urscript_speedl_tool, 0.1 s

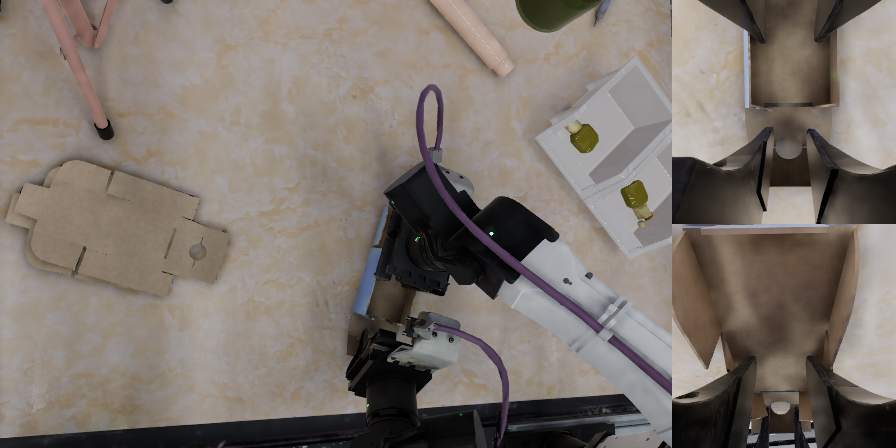R 251 689 -27, 0 100 -2, 95 -1 -30, 41. L 221 674 -113, 21 68 70, 96 0 -30, 29. Camera 703, 24 97 6, 97 -24 0

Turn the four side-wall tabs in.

speedl(in_tool([0.000, 0.000, 0.000, 0.00, 0.00, 0.00]), a=5) # right
rq_move(144) # right
speedl(in_tool([0.004, -0.003, 0.001, 0.00, 0.00, 0.00]), a=5) # left
rq_move(177) # left
